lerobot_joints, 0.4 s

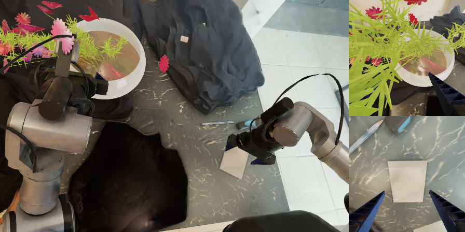R joints -54 -78 48 -105 -86 84 -21, 335 -315 40, 0 0 -100, -50 -87 0, 103. L joints -44 22 11 -118 20 100 83, 540 221 221, 80 -12 -58, -14 -99 1, 103. Camera 161 196 851, 35 -31 -88, -12 -95 29
{"right_j1.pos": -54.1, "right_j2.pos": -78.4, "right_j3.pos": 48.5, "right_j4.pos": -105.3, "right_j5.pos": -86.5, "right_j6.pos": 83.7, "right_j7.pos": -20.5, "right_grip.pos": 99, "left_j1.pos": -43.6, "left_j2.pos": 21.8, "left_j3.pos": 11.0, "left_j4.pos": -118.3, "left_j5.pos": 20.4, "left_j6.pos": 99.7, "left_j7.pos": 83.1, "left_grip.pos": 100}

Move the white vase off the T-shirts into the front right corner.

{"right_j1.pos": -51.9, "right_j2.pos": -76.4, "right_j3.pos": 50.3, "right_j4.pos": -103.7, "right_j5.pos": -83.7, "right_j6.pos": 80.9, "right_j7.pos": -21.0, "right_grip.pos": 97, "left_j1.pos": -43.6, "left_j2.pos": 21.8, "left_j3.pos": 11.0, "left_j4.pos": -118.3, "left_j5.pos": 20.4, "left_j6.pos": 99.7, "left_j7.pos": 83.1, "left_grip.pos": 100}
